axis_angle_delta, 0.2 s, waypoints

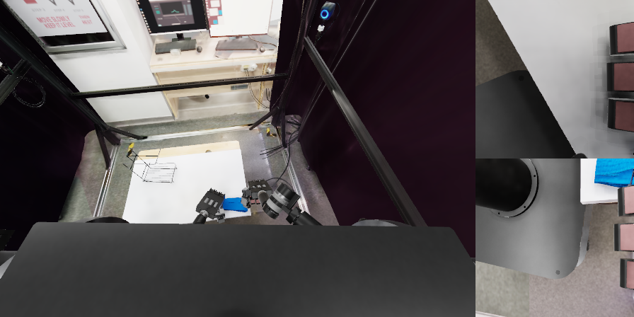R 367 -69 100, 1 75 -67, 32 -63 -71, 58, tips -26 90 163, -24 150 176, -30 173 153, -26 193 126. L 329 132 36, -4 -76 -65, -70 -44 56, 51, tips -24 -98 158, -27 -147 162, -32 -170 139, -33 -189 112. Base. Camera 115 0 1051, 51 1 -86, 1 -100 -1

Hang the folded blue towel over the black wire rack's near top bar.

right position: 0.8 -0.1 -0.3; rotation: 0.50 0.17 0.85 0.1; gripper: 5.7; thumb: 0.0 0.0 0.0; index: 0.0 0.0 0.0; middle: 0.0 0.0 0.0; ring: 0.0 0.0 0.0
left position: 0.0 0.0 -0.1; rotation: -0.65 0.17 0.74 0.1; gripper: 5.1; thumb: 0.0 0.0 0.0; index: 0.0 0.0 0.0; middle: 0.0 0.1 -0.1; ring: 0.0 0.1 0.0
base: 0.0 0.0 0.0
